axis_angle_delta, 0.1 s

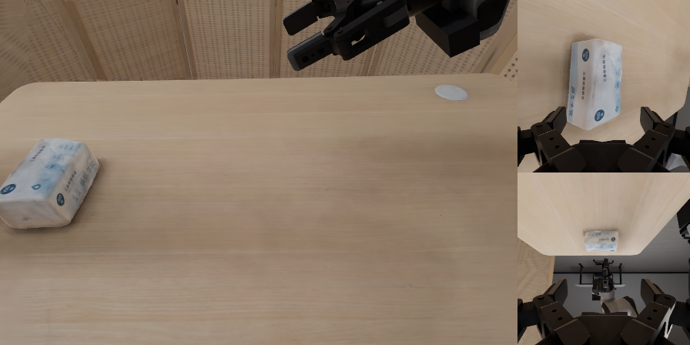R 414 -33 274, -2 87 -49, -100 -3 0, 85. L 392 460 129, 8 -71 -70, 9 -69 72, 85. Camera 96 -12 398, 68 5 -73, 4 -100 -3

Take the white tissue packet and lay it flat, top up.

right position: 0.0 0.0 0.0; rotation: 0.12 0.01 -0.99 0.1; gripper: 8.5
left position: -0.4 -0.3 0.6; rotation: 0.96 -0.10 -0.25 0.2; gripper: 8.5
